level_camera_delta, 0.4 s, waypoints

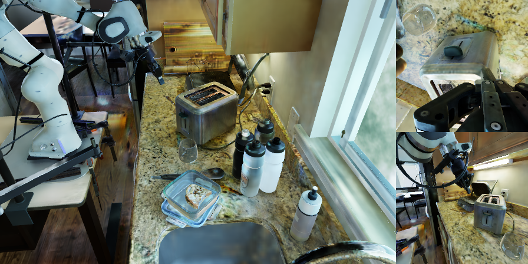R -157 565 1133, 39 91 -12, -37 28 89, 0. Camera 837, 0 59 81, 100 0 0

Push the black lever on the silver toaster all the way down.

R560570440499471488500
